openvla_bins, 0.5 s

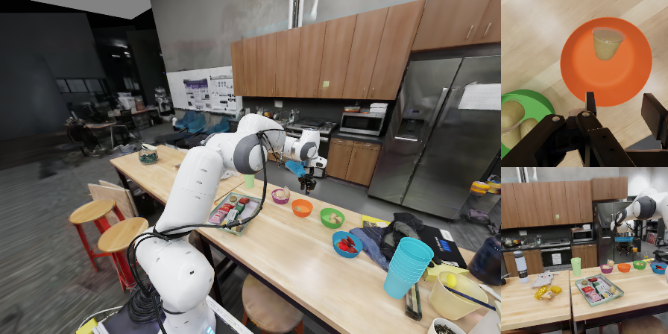R 301 130 952, 5 90 44, -28 -41 87, 46. Camera 701, -5 -90 -44

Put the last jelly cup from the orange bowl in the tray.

114 179 149 129 144 135 131
